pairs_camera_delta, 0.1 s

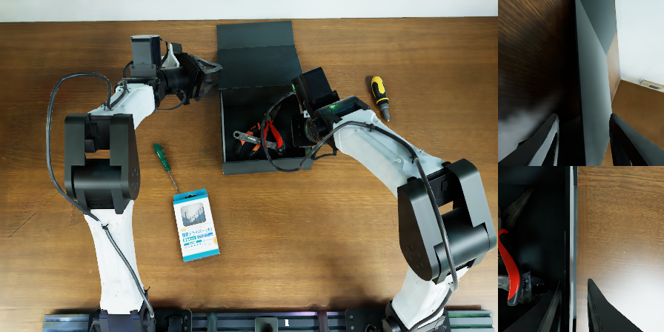R 136 -77 913, -1 -2 100, 100 -8 1, 21. L -81 -213 972, 76 -25 60, 33 -65 -68, 41. Camera 903, 0 -34 -94

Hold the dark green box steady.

R: position x=-4 y=+1 z=+3 rotation rx=-0.3 ry=-0.3 rz=+0.1 grip=-21 | L: position x=+16 y=-10 z=+15 rotation rx=-0.5 ry=-0.9 rz=-1.7 grip=+1
